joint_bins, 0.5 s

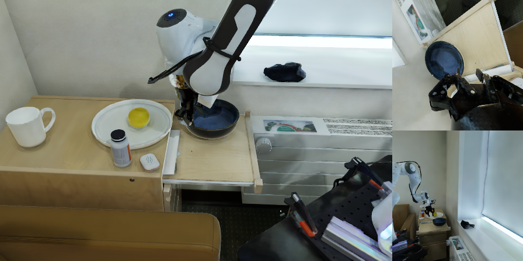R joints 29 31 -7 -120 -26 148 15, 549 179 275, 11 -25 -96, -46 85 -27, 50. Camera -71 564 829, 66 -41 -64, -53 -85 0

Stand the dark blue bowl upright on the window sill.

129 129 124 125 121 132 128 151
